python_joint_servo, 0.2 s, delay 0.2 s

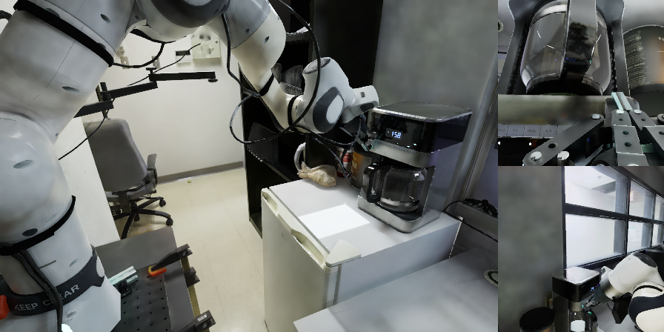R joints 19 41 -10 -98 -5 179 14, 815 145 248, 66 4 -75, -8 100 -1, 0. Camera 185 -415 539, 34 85 -41, 92 -39 -5
arm.servo_j([0.325, 0.717, -0.173, -1.703, -0.083, 3.118, 0.243])
arm.gripper.move(0.000)

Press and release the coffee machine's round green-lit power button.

arm.servo_j([0.280, 0.739, -0.125, -1.644, -0.080, 3.059, 0.213])
